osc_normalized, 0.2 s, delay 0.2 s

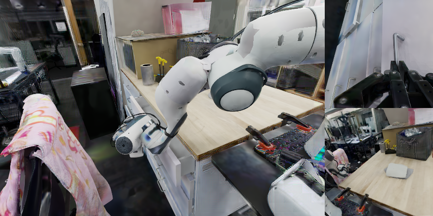R 639 399 58, 77 -40 -50, 2 -76 64, 9. Camera -109 564 629, 81 -33 -48, -41 -91 -7

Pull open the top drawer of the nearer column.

[0.001, -0.002, 0.001, 0.000, 0.000, 0.000, 1.00]
